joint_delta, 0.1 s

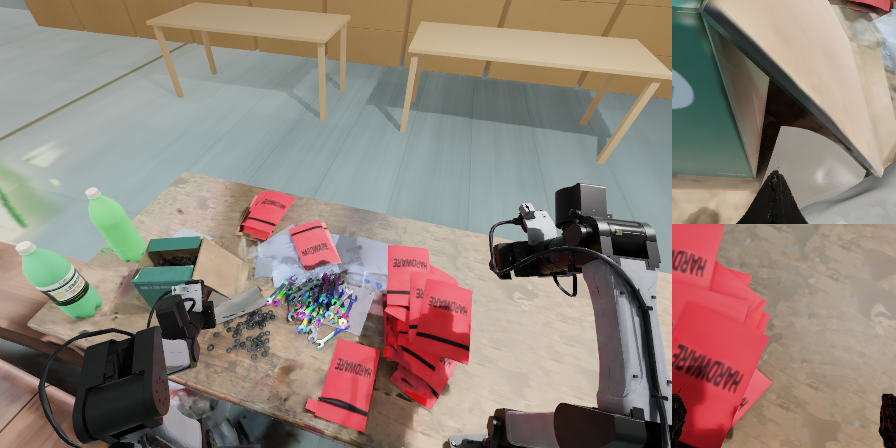R joints -13 76 99 -84 -7 -12, 274 -347 323, 50 2 -87, 1 -100 -1, 94. L joints 18 91 23 37 11 7, 372 392 67, 86 7 -50, 8 -100 0, 0. Camera -123 46 867, 70 -3 -71, -5 -100 0

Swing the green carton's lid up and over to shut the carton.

L501524486524526515500
